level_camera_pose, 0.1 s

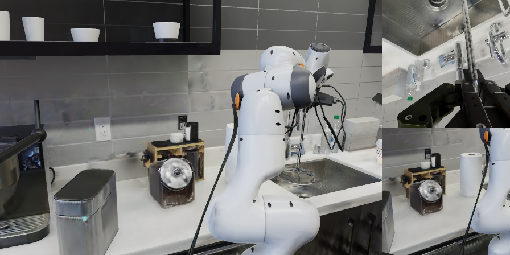R 503 253 1405, 12 77 63, -97 -5 26, 7. Camera 617, 0 23 97, 100 0 0
R626563601512577563403495526007

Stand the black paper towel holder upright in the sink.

R636566611524577560407500536000
